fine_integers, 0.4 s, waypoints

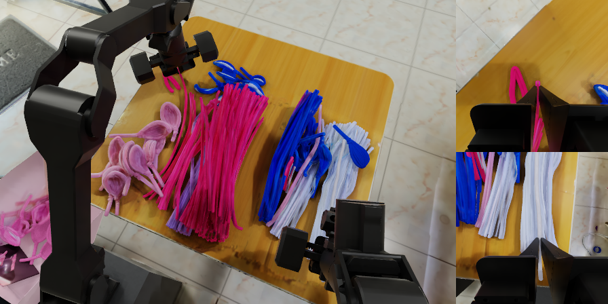R 225 -148 51, 36 3 -93, 11 -99 1, 1. L 497 290 31, 24 15 -96, 69 -72 7, 1. Camera 89 -14 626, 39 17 -91, 39 -92 0
22532,-14831,5089,-30721,-1734,-5747,107,49651,29003,3061,-28378,-11627,-4399,102

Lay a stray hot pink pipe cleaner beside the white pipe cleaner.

22268,-14674,10545,-30668,-1753,-6067,0,51185,30054,8152,-27221,-12738,-5620,0
